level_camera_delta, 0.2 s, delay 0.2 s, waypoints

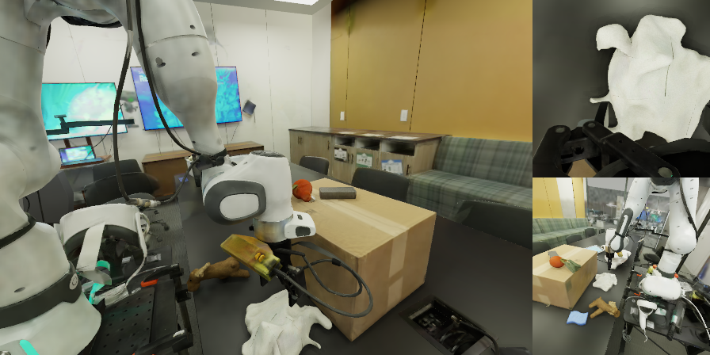R -3 428 416, -1 100 -2, -71 0 70, 88. Camera 596, -2 30 95, 100 7 0

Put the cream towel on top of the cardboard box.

R520521504502501499500
